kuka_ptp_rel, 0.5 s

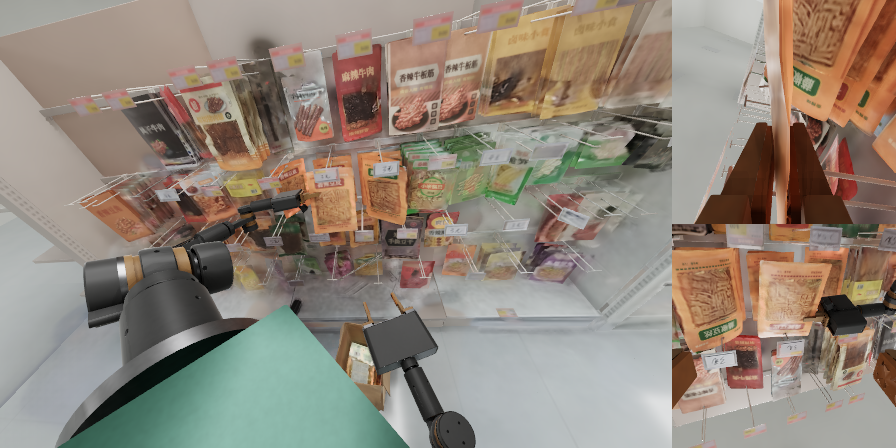R joints 111 -126 43 59 76 -9 -92, 378 271 799, 45 89 5, -89 45 -1, 72. L joints -75 -36 69 -77 19 -65 88, 505 667 929, 77 -64 5, 61 71 -35, 4. Base. Head 49 43. Camera 126 40 1356, 45 64 -62, 73 -66 -16

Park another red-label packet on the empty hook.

L: PTP_REL {A1 3.98, A2 -1.15, A3 -3.79, A4 -5.02, A5 0.83, A6 1.23, A7 -2.01}
L: GRIP(0.8)
